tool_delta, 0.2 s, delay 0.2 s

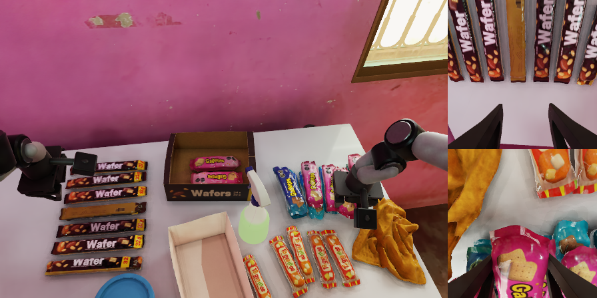R 303 711 419, 0 100 1, -100 0 9, 45. L -365 614 401, -1 100 9, 9 9 -99, 43. Camera 778, 0 77 64, 100 0 0

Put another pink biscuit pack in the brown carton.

R500501472500500500495 L500500500500500500501
